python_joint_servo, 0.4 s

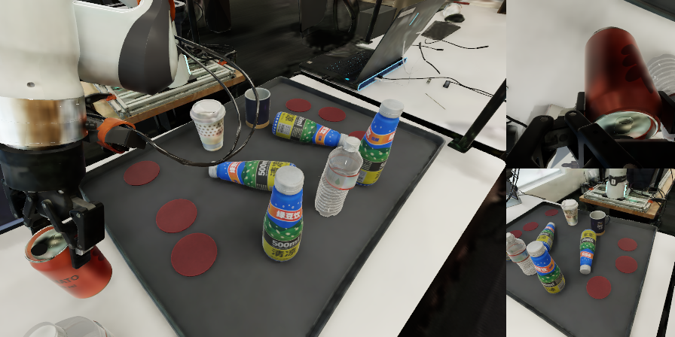R joints -10 43 -28 -90 9 149 28, 648 -456 156, 17 -36 -92, 88 47 -2, 69. Camera 943 -350 477, -55 44 -71, 64 77 -1
arm.servo_j([-0.172, 0.753, -0.487, -1.562, 0.162, 2.608, 0.490])
arm.gripper.move(0.069)

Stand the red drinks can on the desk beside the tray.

arm.servo_j([-0.209, 0.831, -0.469, -1.504, 0.201, 2.605, 0.527])
arm.gripper.move(0.029)
